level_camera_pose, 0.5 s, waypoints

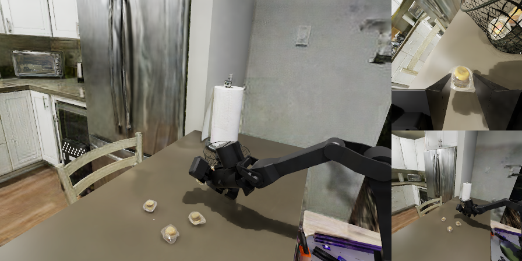R 49 433 693, -52 49 70, 78 60 17, 31. Camera 496, 2 35 94, 100 -6 0
R512608423448549570578560517031

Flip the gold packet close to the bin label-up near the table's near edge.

R521606411440552561548584476027
